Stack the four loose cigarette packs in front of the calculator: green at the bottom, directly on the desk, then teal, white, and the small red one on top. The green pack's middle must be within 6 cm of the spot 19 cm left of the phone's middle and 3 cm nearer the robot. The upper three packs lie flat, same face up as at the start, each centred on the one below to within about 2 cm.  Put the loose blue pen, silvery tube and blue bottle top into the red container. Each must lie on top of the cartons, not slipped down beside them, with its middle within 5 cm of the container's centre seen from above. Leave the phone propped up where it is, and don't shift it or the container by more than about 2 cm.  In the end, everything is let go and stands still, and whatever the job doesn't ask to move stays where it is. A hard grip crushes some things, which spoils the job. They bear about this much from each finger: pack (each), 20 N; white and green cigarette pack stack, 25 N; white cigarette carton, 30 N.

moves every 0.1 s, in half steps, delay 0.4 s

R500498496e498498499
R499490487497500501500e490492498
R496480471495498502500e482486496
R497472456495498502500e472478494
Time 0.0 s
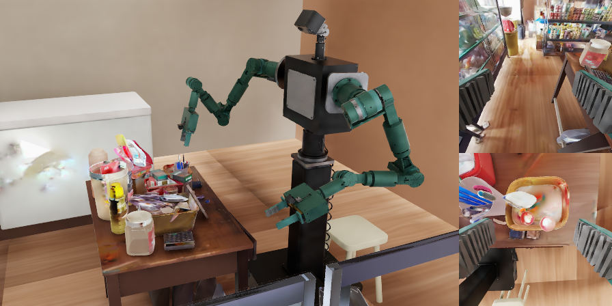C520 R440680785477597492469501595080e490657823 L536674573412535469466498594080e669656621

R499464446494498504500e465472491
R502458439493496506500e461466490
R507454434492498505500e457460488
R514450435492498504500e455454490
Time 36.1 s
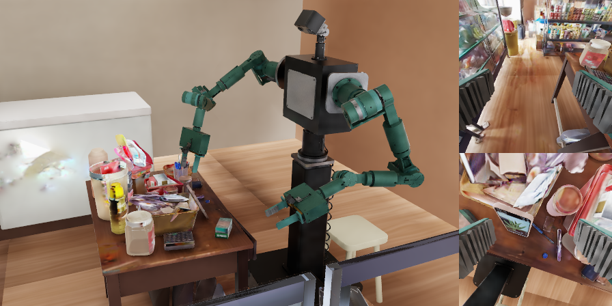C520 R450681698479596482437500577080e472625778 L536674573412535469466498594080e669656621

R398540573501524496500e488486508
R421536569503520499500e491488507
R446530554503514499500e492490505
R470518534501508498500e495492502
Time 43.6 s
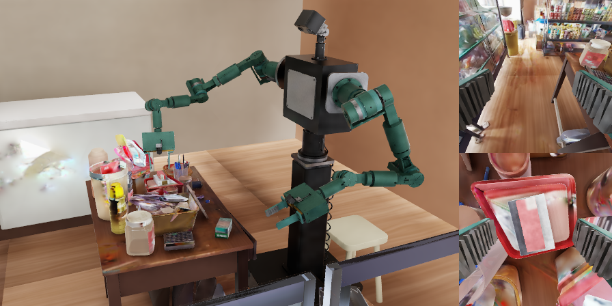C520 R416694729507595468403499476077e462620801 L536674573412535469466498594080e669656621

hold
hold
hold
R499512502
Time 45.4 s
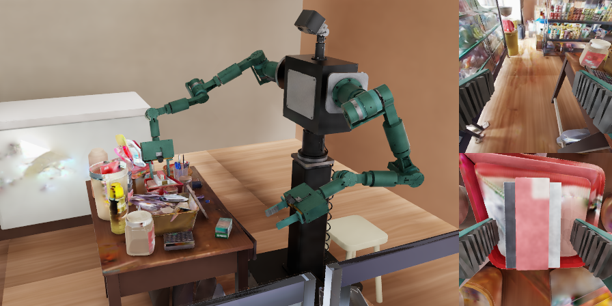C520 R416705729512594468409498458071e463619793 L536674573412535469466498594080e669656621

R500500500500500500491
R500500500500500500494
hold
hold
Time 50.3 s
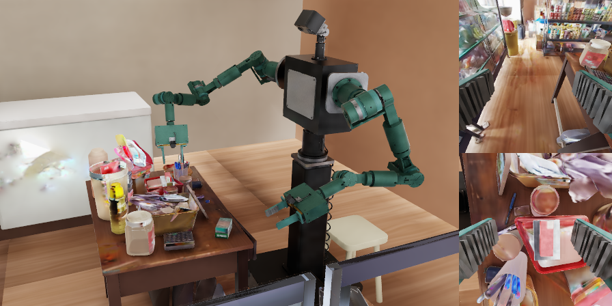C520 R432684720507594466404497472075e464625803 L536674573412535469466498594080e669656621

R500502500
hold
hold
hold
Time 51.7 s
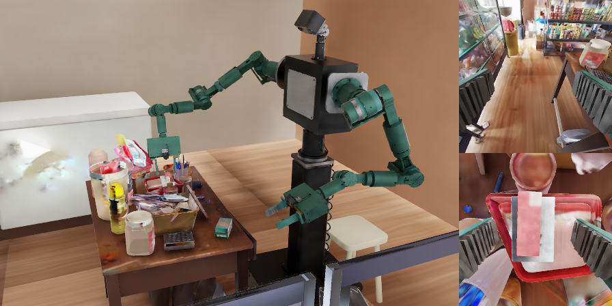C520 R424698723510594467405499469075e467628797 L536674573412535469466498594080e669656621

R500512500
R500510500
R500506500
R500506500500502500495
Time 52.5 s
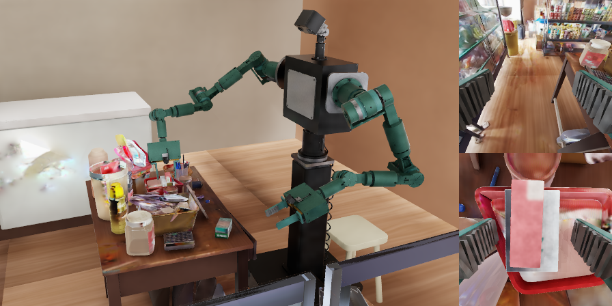C520 R424704723510594467405499469074e468630796 L536674573412535469466498594080e669656621

R500504500500500500492
R500502500500500500492
R500502500500500500494
R500502500500500500492
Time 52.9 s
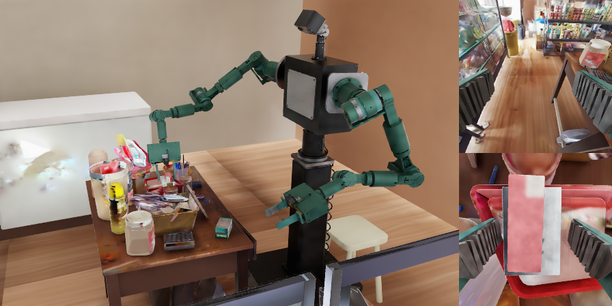C520 R424705723510594467405499470066e468630796 L536674573412535469466498594080e669656621

R500500500500500500494
hold
hold
hold
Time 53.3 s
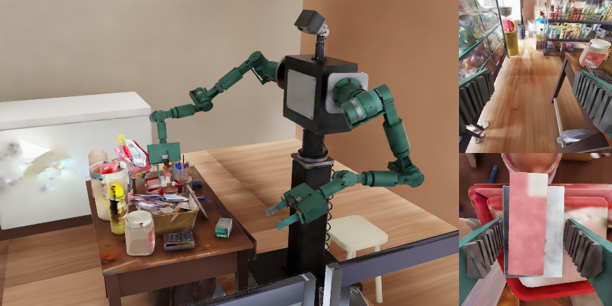C520 R424706723510594467405499470057e468630796 L536674573412535469466498594080e669656621

R500500500500500500506
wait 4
R500496500
R500492500
R500488500
R500486500
R500492500
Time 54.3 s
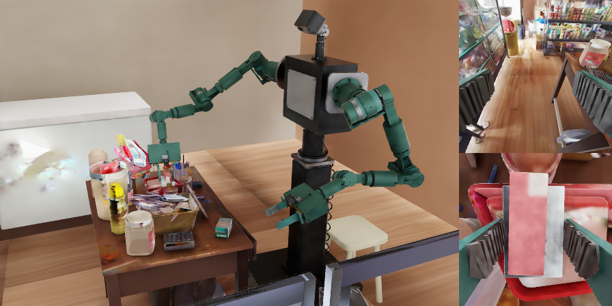C520 R424706723510594467405499470055e468630796 L536674573412535469466498594080e669656621

hold
hold
hold
R500494500
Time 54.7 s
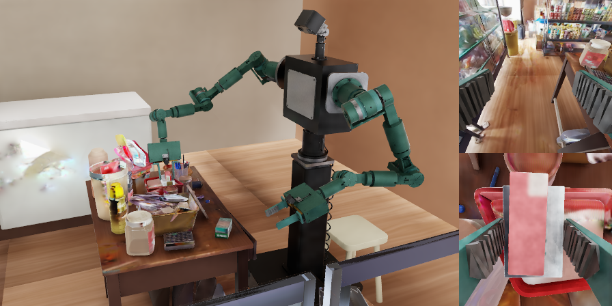C520 R425704723510594467405499470055e468630796 L536674573412535469466498594080e669656621

R500488500
R500476500
R500468500
R514462484500504500500
R531458469500508500500
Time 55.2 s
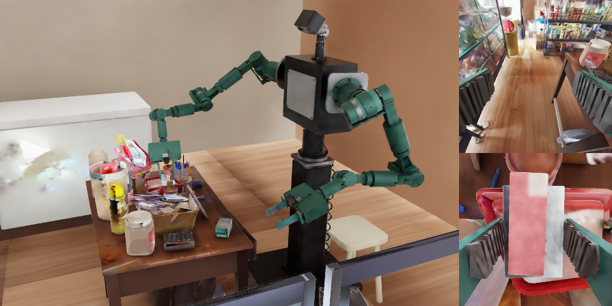C520 R425703723510594467405500470055e468630797 L536674573412535469466498594080e669656621

R540460462500508500500
R543462460500508500500
R541462460500508500500
R541462460500508500500
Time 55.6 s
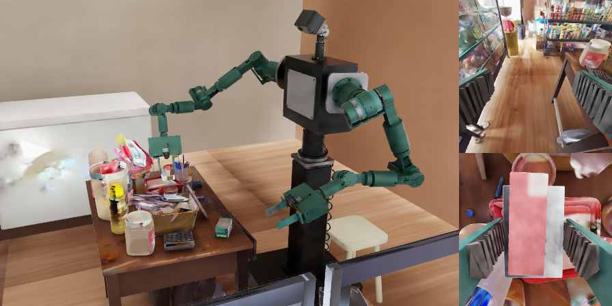C520 R426695721509594467404500473055e467629798 L536674573412535469466498594080e669656621

R541460460499508502500
R541460460499508502500
R541460458500508500500
R541462458500508500500
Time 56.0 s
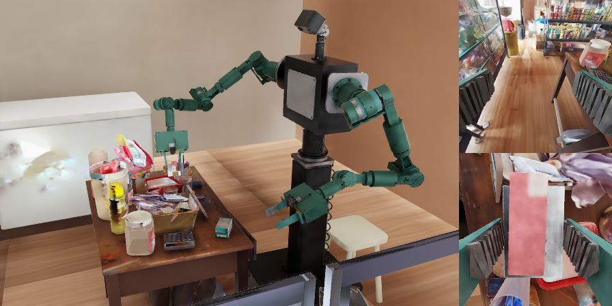C520 R436687712507594466402500480055e468630795 L536674573412535469466498594080e669656621

R543460458500508500500
R543460458500508500500
R535466464500506500500
R528472472500506500500
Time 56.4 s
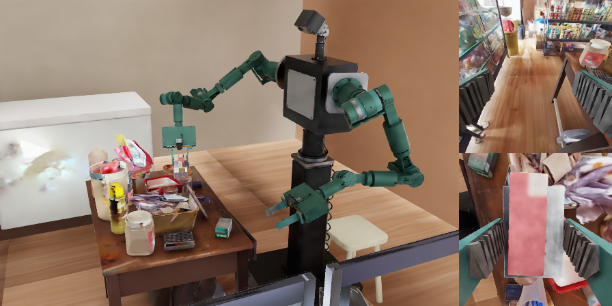C520 R445678704504594466401500487055e470630789 L536674573412535469466498594080e669656621

R521478478
R517484483499502502500
R507492492
hold
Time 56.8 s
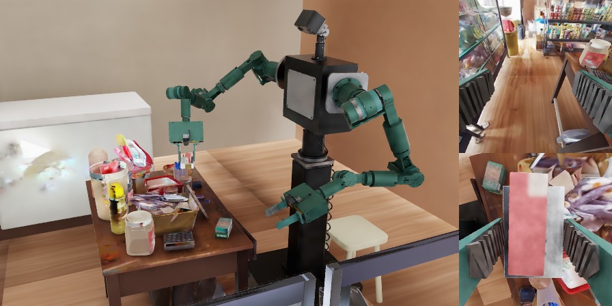C520 R453671696503594465400500493055e471628782 L536674573412535469466498594080e669656621

hold
hold
R509512488501502498500e505502491
R527542457502508494500e519506471
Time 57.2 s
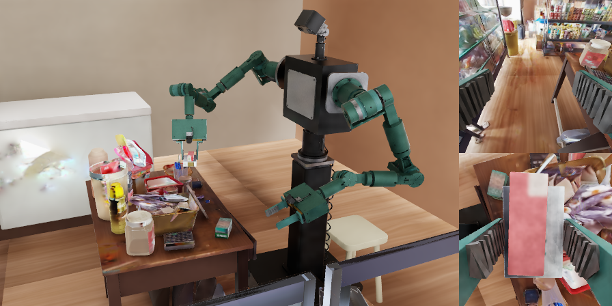C520 R456668693501594465400499494055e472627779 L536674573412535469466498594080e669656621

R555580420501514492500e539512448
R581608398503518493500e556516431
R600624392503518497500e571514420
R611624398502516501500e579510420
R610612411500514504500e581504426
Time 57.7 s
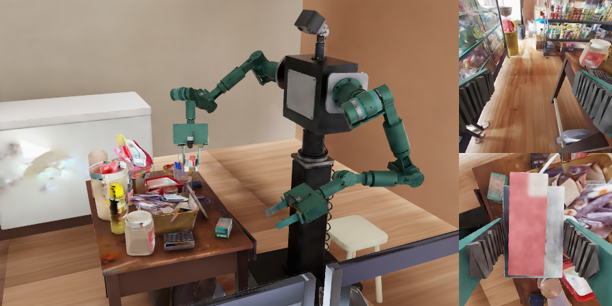C520 R459674686502594466400502499055e476627775 L536674573412535469466498594080e669656621

R597592429497510507500e574500438
R576566450497504507500e560498454
R547536473e538496472
R519510488e514498490
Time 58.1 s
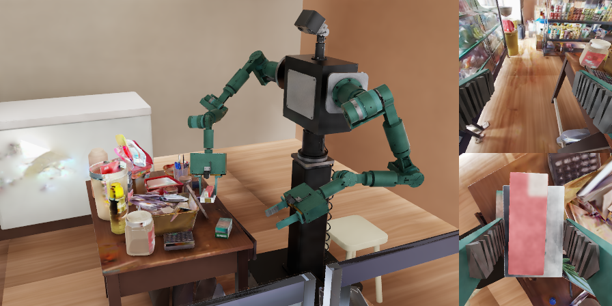C520 R480700665499595467401503514055e490630759 L536674573412535469466498594080e669656621

R503500497
hold
hold
hold
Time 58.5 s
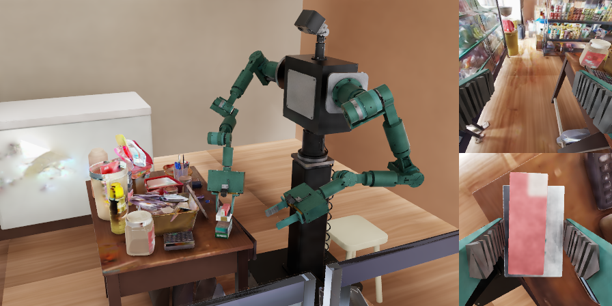C520 R494713656494594467401500517055e501630750 L536674573412535469466498594080e669656621

R500512500
R500524500
R500528500
R501520498
R503514499
R503514499
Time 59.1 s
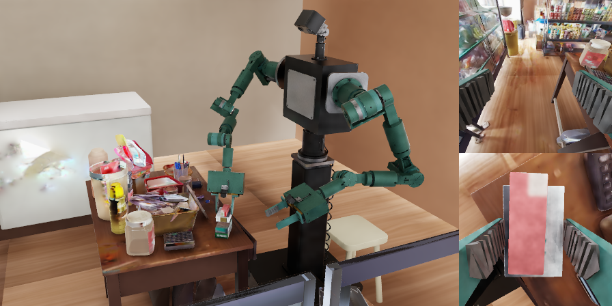C520 R493714656494594467402500517055e502630750 L536674573412535469466498594080e669656621

R500512500
R500508500
R500504500499502502518
R500500500499500502518
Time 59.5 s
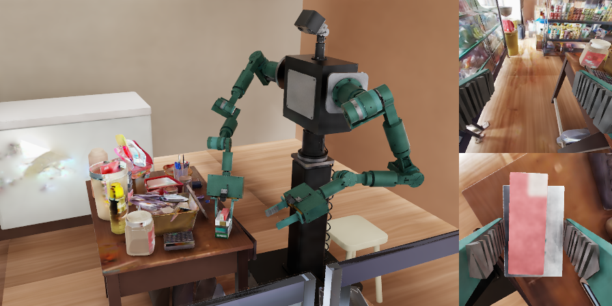C520 R493718655494594466402500517055e503630749 L536674573412535469466498594080e669656621

R500500500500500500510
R500498500
R500486500
R500474500
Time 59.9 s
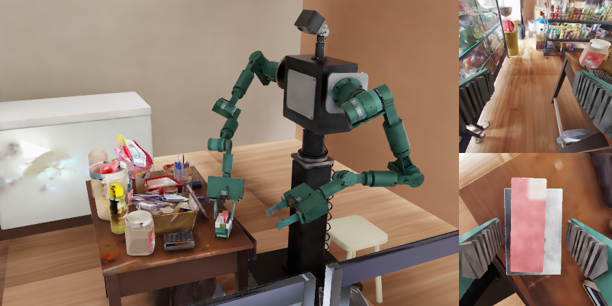C520 R493720655493594466402499518067e504630748 L536674573412535469466498594080e669656621

R500448500
R499428502
R492434522501508498495
R484446543503516499495
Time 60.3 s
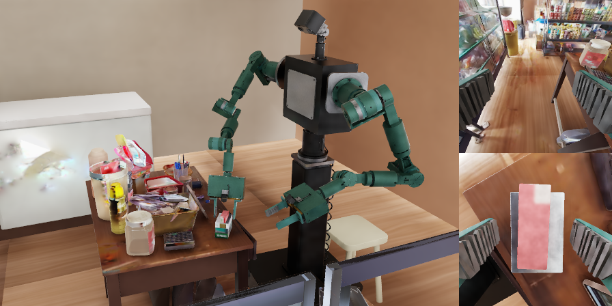C520 R494718655493594466402499518072e503630749 L536674573412535469466498594080e669656621

R481454557503520499491
R479458563503524497491
R484476537503514499491
R495496509500502500491
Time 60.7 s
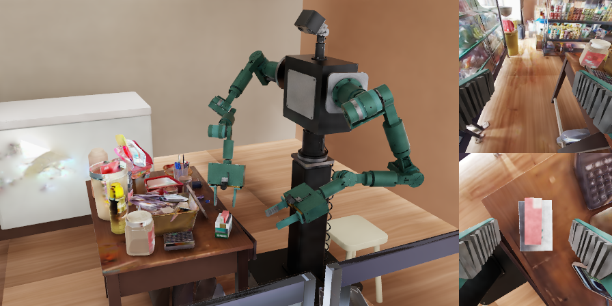C520 R493704658493594466403500522070e497630753 L536674573412535469466498594080e669656621

R500502500500500500491
R500502500500500500491
R500500500500500500491
R500500500500500500491
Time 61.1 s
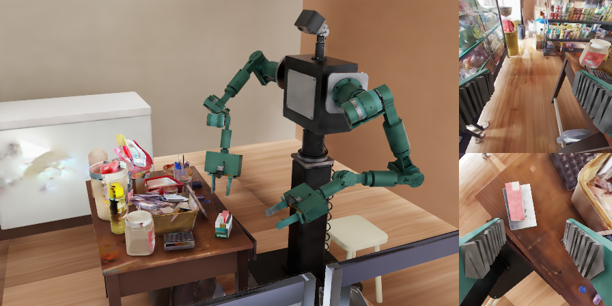C520 R489697668490595469406501534058e490631760 L536674573412535469466498594080e669656621

R500500500500500500491
R500500500500500500492
R500500500500500500495
hold
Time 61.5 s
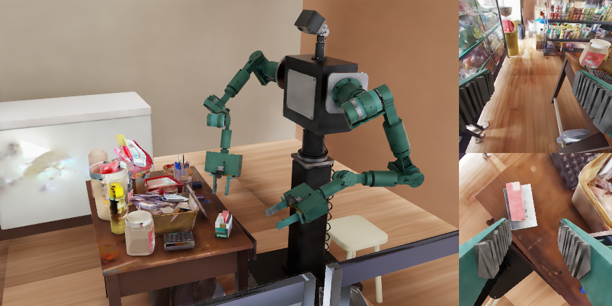C520 R489697667490595469406501534045e490631760 L536674573412535469466498594080e669656621

hold
hold
R497506509500504500500e498504506
R484522530501516496500e494518521
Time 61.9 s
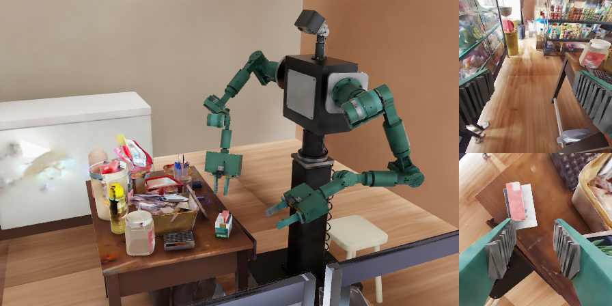C520 R489697667490595469406501534037e490631760 L536674573412535469466498594080e669656621

R471544560505530493500e492532540
R462560586508542490500e487542559
R458572608508550490500e487548574
R455576626509556493500e488552589
R457576638509558493500e490550595
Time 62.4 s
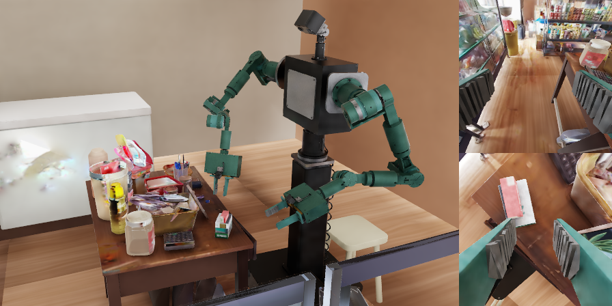C520 R488700672489595470409503542037e490634764 L536674573412535469466498594080e669656621

R464568638508556495500e494544596
R471560634510550497500e499536589
R478548618509542499500e502526575
R484534590506532500500e502518558
